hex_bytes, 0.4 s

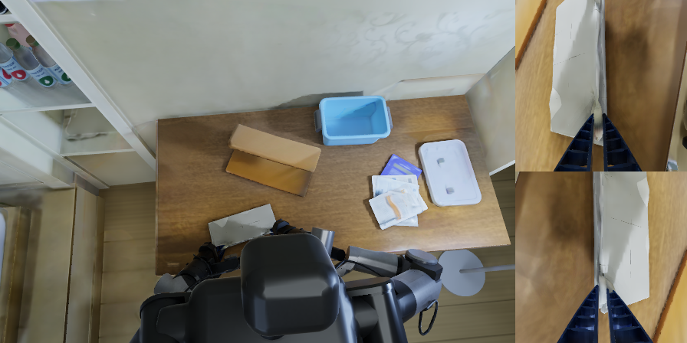R 42 1257 195, -47 83 30, -29 -47 84, 9. L -134 1257 137, 36 76 55, 28 47 -84, 9. Camera 1290, -1 95 32, 100 1 0

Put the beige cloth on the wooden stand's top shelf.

7F08347F690B9678889AD7EA7C67E56EA7D77669B6
